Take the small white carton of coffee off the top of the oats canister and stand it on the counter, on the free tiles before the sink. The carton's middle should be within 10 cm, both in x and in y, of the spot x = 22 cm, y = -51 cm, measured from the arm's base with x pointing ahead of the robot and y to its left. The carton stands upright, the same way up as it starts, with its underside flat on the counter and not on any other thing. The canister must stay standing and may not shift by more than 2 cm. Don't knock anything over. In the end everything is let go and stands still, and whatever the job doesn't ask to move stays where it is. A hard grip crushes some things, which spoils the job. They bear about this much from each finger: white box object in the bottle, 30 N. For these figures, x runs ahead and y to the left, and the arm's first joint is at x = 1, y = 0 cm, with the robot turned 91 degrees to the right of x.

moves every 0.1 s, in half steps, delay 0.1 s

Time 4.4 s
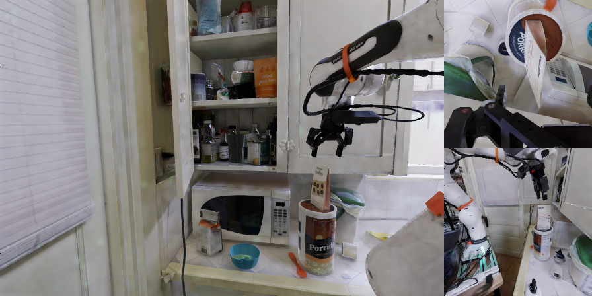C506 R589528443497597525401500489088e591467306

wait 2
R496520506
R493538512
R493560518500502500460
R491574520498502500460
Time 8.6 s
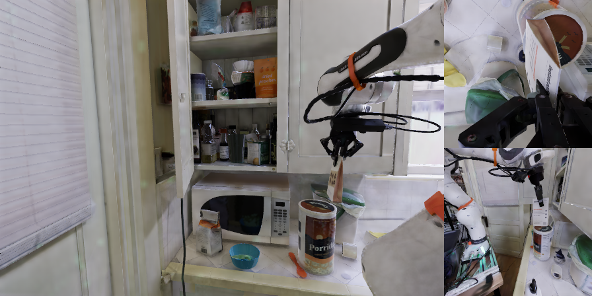C506 R598533440502597526403495524010e589468302

R520482499497502490500
R516484501498502492500
R510490503498502494500
R506498504
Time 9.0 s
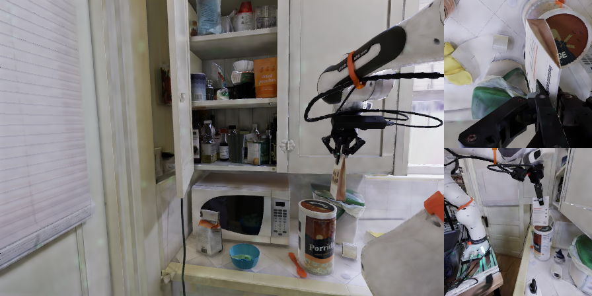C506 R600530439506597525403499525010e589467302

R504502504
R502504504
R502504504
hold
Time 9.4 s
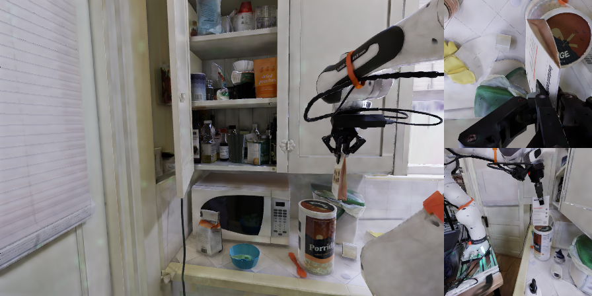C506 R600531439507597524403500526010e588467303

hold
hold
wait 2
R528504499
R558510499
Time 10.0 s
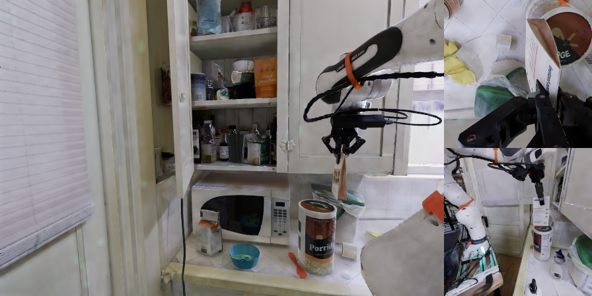C506 R601531440507597524403501526010e588467303

R558510499
R566526501500496502500
R568540506
R574552508500494500500
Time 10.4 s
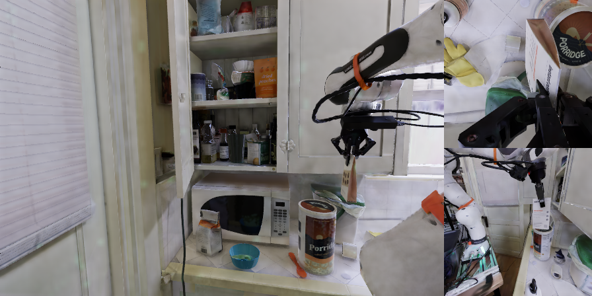C506 R611533438507597523404500527010e589467304

R554544509500494500500
R548556507500494500500
R544566506502492500500
R550578505502492500500
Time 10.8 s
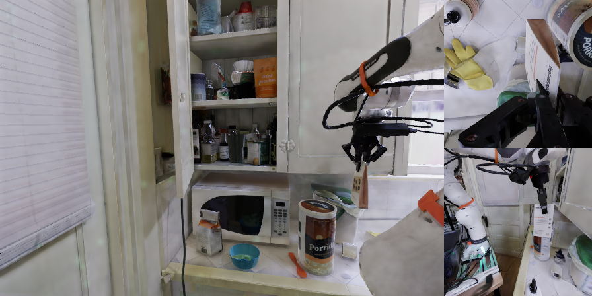C506 R620540439507597521404501527010e589466308

R538564502502494500500
R534570500502494502500
R530574502502494502500
R534586502502494502500
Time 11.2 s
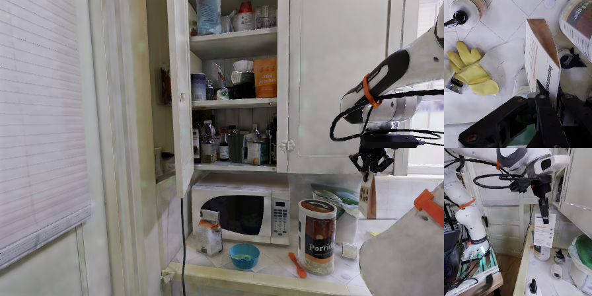C506 R626549439507598520404502527010e590466312

R524570503504494502500
R520574503504494502500
R516580505504494504500
R518590505504494504500
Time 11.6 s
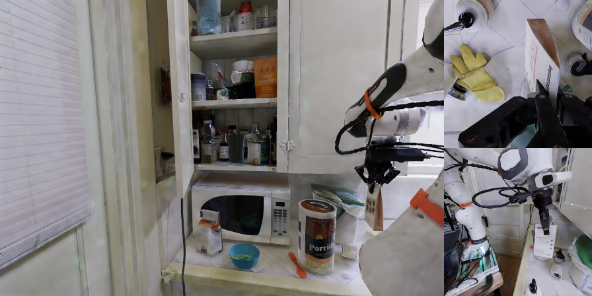C506 R632560438508598519403503526010e590465317

R510572505504496506500
R508578504504496506500
R504582506506496506500
R506592506506496504500
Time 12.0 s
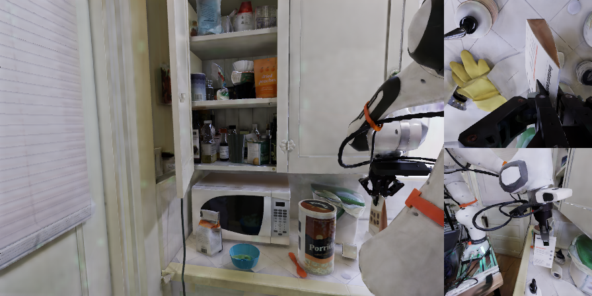C506 R635571438507598518403502525010e590465323

R502574506504496504500
R500578506504496504500
R500582508506496504500
R500588506506496502500
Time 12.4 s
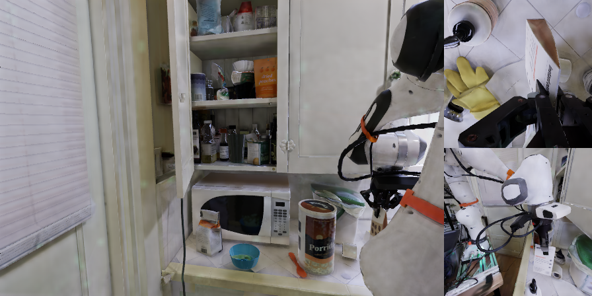C506 R637582439506598518403502525010e589465331

R500572502506498502500
R500566502
R498558504
R498552502506498500500
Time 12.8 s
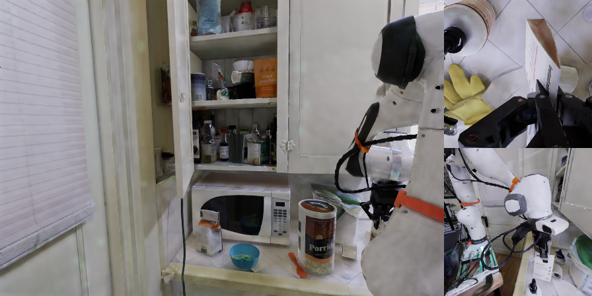C506 R637592439505598518403501525010e587466339

R500546500
R500540500
R500532498
R498526498
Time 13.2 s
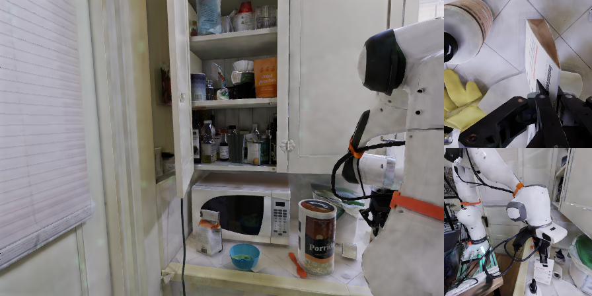C506 R637598439505598518403501524010e585468345

R498524498
R496522498
R496522498
R496518498
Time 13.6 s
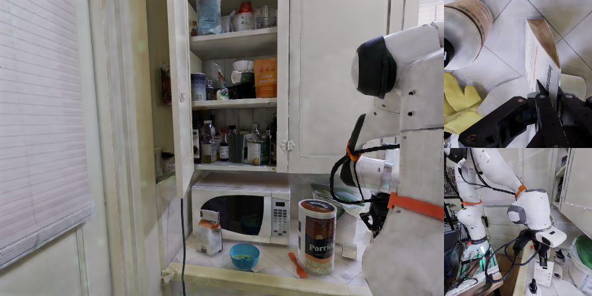C506 R637601439505598518403501524010e584469348

R496512498
R496508498
R496504500
R496502500
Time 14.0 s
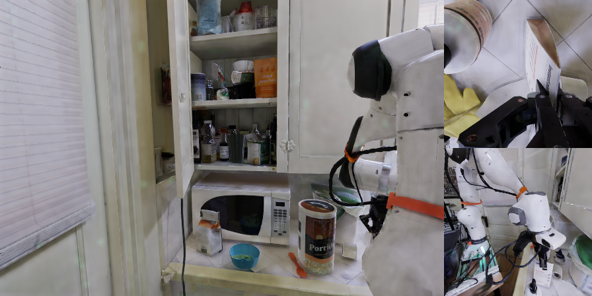C506 R637603439505598518403501524010e584469350

hold
R496502498
R496502496
R496500496
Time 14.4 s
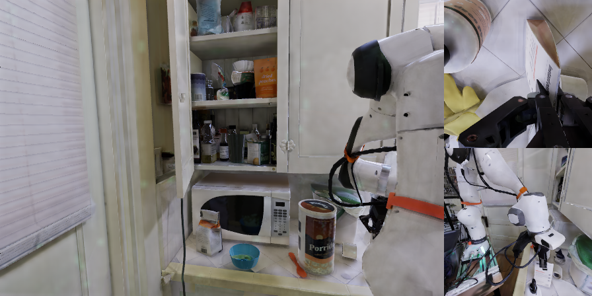C506 R637603439506598520403501524010e584469350

R496498496
R496498496
R496498496
R498498496
R498498496
R498498496
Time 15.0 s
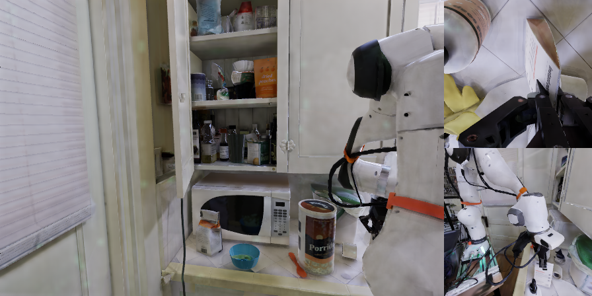C506 R637603439506598521403501524010e584469349

hold
hold
hold
hold
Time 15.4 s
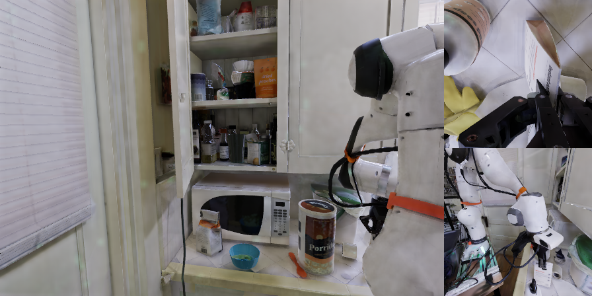C506 R637603439506598521403500524010e584469349

hold
R500500502498500500527
R500500500498500500527
R500500500498500500525
R502500500498500500515
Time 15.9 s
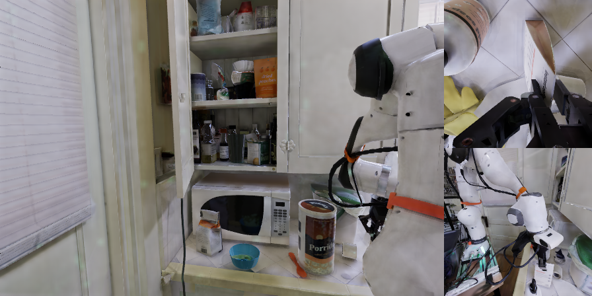C506 R637603439505598521403500524030e584469349

R502500500500500500506
hold
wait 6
R502468494
R499438488
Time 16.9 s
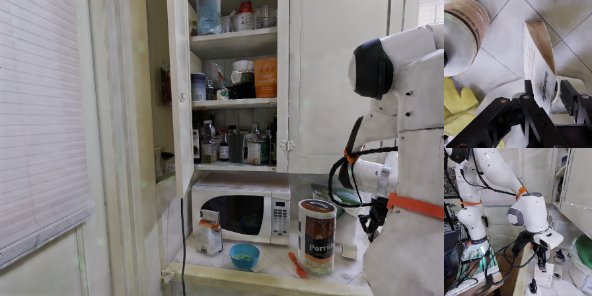C506 R637603439506598520403501523036e585468346

R492396470500500502540
R480366457502502504540
R475360443504504506540
R472366432506504506540
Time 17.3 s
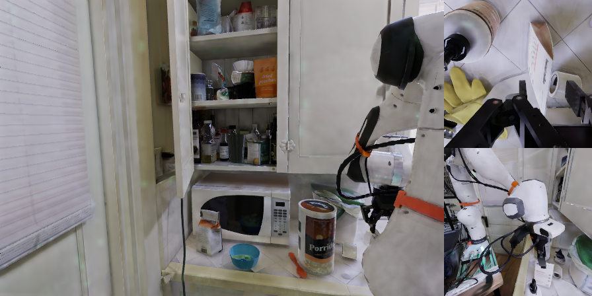C506 R638588435507598518402503522057e589466332

R473408446506504504531
R474450465506504504522
R479486481502504502513
R485504489
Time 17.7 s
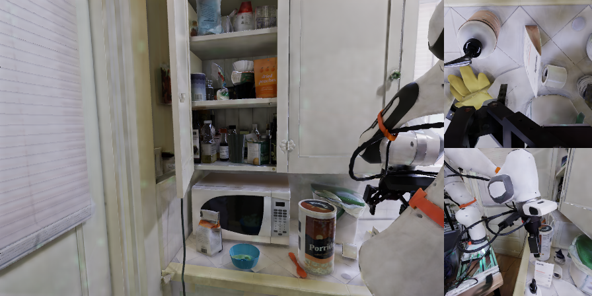C506 R636576429504598521403499522088e592466315

R490510493
R492508498
R496506498
hold
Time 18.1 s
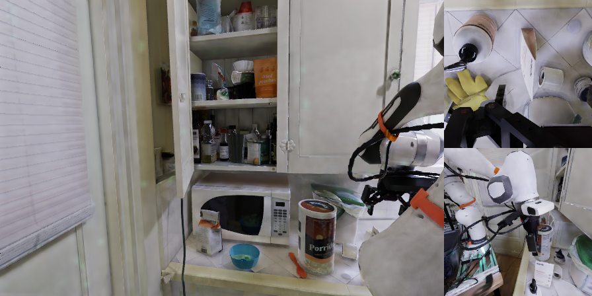C506 R634577428504598520403499523088e592466313

R504502500
R506500500
R504500502
hold
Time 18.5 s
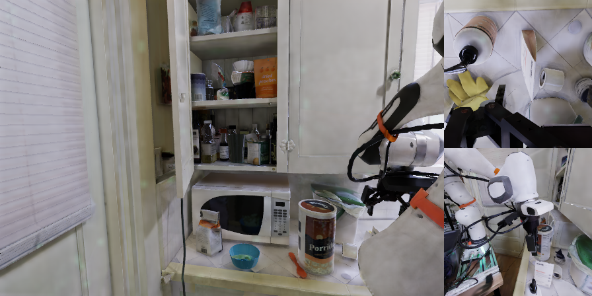C506 R634577428505598520403500524088e592466313

hold
hold
hold
hold
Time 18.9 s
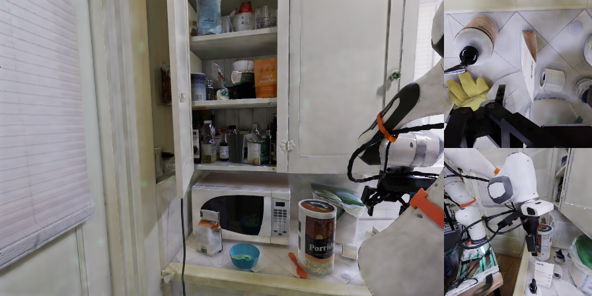C506 R634577428505598520403500524088e591466313

R502498502
R502498502
R502498502
hold
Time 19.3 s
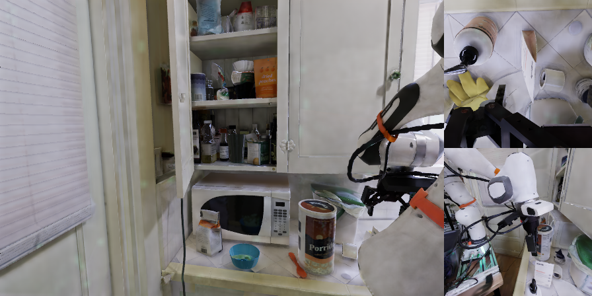C506 R634577428505598520403500524088e591466313

hold
hold
hold
hold
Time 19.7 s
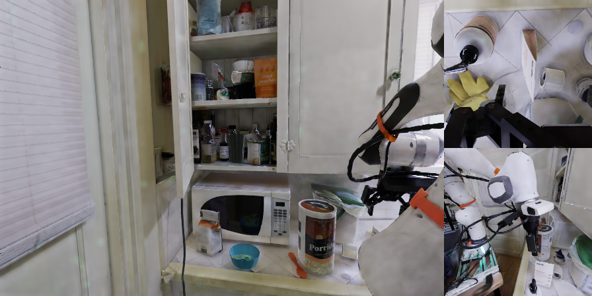C506 R634577428505598520403500524088e591466313

done
